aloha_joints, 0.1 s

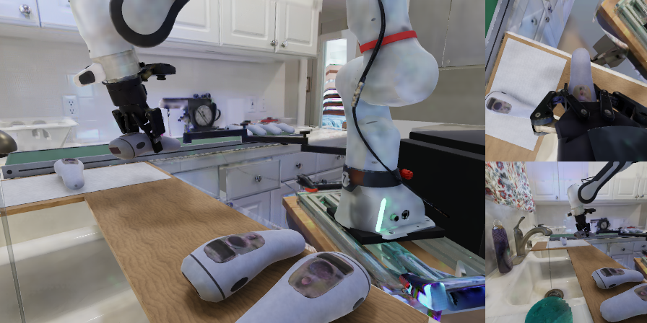R joints 1 9 -7 -119 -15 117 -46, 509 -112 116, -22 -23 -95, -73 68 1, 62. Camera 400 591 237, -16 -96 -22, -99 17 0
[0.016, 0.164, -0.129, -2.078, -0.262, 2.038, -0.799, 0.70]

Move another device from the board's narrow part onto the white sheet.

[-0.008, 0.246, -0.166, -1.947, -0.192, 1.931, -0.640, 0.25]
